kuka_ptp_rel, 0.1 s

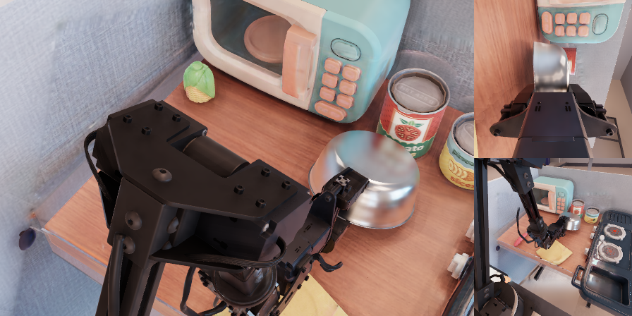R joints -4 27 53 0 -69 -89, 355 -22 58, 97 -6 -22, 22 -2 98, 46. Camera 1 -125 613, 49 32 -81, 55 -84 0

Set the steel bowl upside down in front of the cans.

PTP_REL {A1 0.10, A2 -1.46, A3 -0.15, A4 0.17, A5 4.76, A6 -0.29}
GRIP(56.0)
